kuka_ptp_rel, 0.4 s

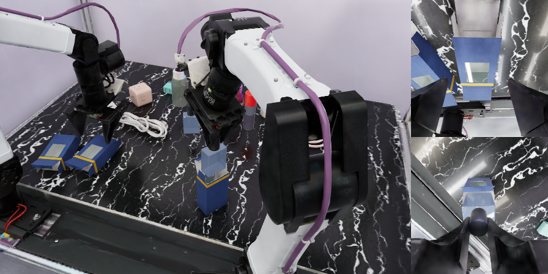R joints 37 78 78 -67 -9 -18, 208 -122 208, 22 36 -91, 85 -53 0, 23. L joints -16 92 64 -59 -1 -17, 245 232 81, 6 1 -100, 2 -100 0, 86. Camera -305 -324 651, 72 31 -63, 40 -92 0

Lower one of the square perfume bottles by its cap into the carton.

R: PTP_REL {A1 0.00, A2 -0.50, A3 -2.88, A4 2.46, A5 -0.01, A6 0.01}
R: GRIP(17.5)
L: GRIP(86.4)
